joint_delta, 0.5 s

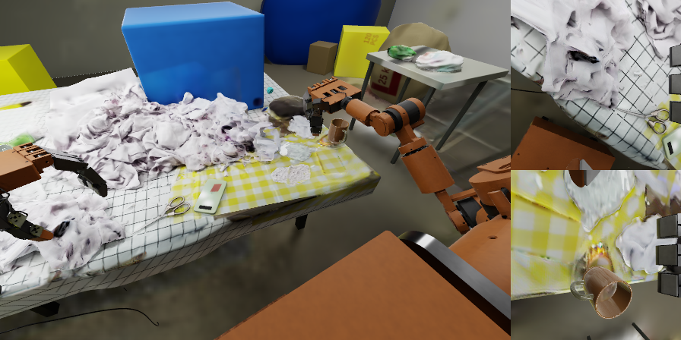R joints 123 -39 -90 -92 31 41 2, 617 -604 140, -17 -5 -98, -46 89 3, 90, tips -130 -39 142, -194 -141 126, -173 -173 123, -146 -198 110. L joints -138 -48 -60 83 -113 -52 -130, 560 240 189, -30 13 -94, 92 -23 -32, 110, tips -133 42 141, -203 167 114, -178 196 111, -148 221 102. Torso joints 444. Base. Head -29 43. Camera 75 -27 611, 64 -35 -68, -49 -87 -2

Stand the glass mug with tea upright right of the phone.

R506449573565312524571499t500500500r500500500 L500500500500500500500499t500500500i499500500m500500499r500500500 B500500500 E500500
